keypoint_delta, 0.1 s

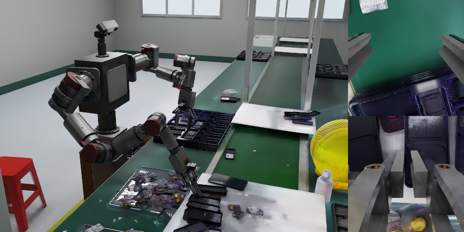R 97 797 1258, 46 88 -13, -35 4 -94, 7. L 45 711 1771, -15 97 -19, -78 0 62, 70. Camera 820, 0 34 94, 100 0 0

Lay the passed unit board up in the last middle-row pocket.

R500500500495502494500502508 L500500500496500503503500497
